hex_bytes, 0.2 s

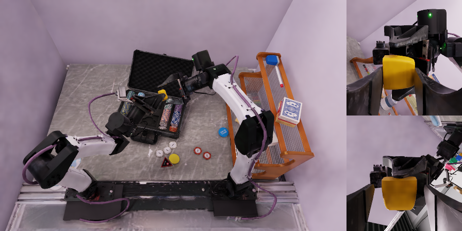R -4 663 503, -85 53 -3, 38 57 -73, 67. L -24 656 492, 51 -33 79, 26 -82 -51, 39. Camera 951, 4 85 52, 100 -4 0

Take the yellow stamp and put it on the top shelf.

8008018097FA8108103CC800800800800800800ADA
